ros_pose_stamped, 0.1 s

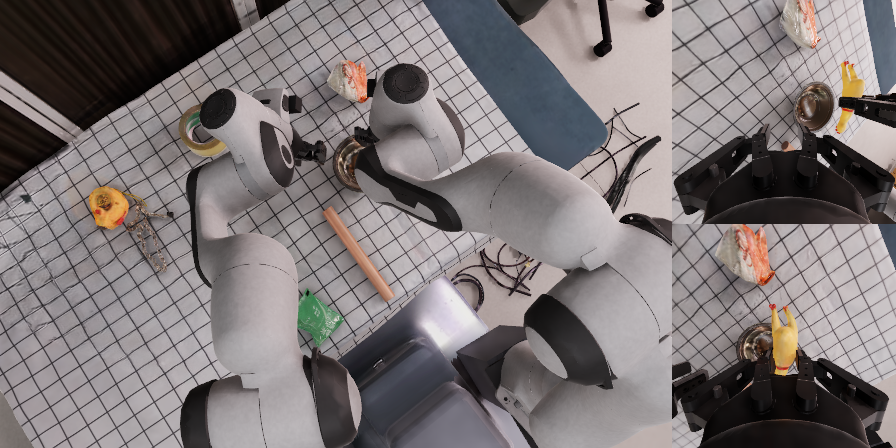R 563 -215 108, 1 1 -100, -50 -86 -2, 33. L 616 -63 109, -19 -33 -93, -51 -77 38, 44. Camera 315 41 1268, 13 -7 -99, -50 -86 0
right_pose: {position: {x: 0.5632, y: -0.2149, z: 0.1083}, orientation: {x: -0.966, y: 0.260, z: -0.005, w: 0.007}}
right_gripper: {position: 0.0328}
left_pose: {position: {x: 0.6162, y: -0.0630, z: 0.1090}, orientation: {x: 0.941, y: -0.280, z: -0.043, w: 0.187}}
left_gripper: {position: 0.0440}

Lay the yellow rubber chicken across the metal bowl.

right_pose: {position: {x: 0.5822, y: -0.1640, z: 0.1014}, orientation: {x: -0.962, y: 0.272, z: 0.002, w: 0.000}}
right_gripper: {position: 0.0000}
left_pose: {position: {x: 0.5634, y: 0.0106, z: 0.1362}, orientation: {x: 0.954, y: -0.283, z: -0.030, w: 0.093}}
left_gripper: {position: 0.0437}
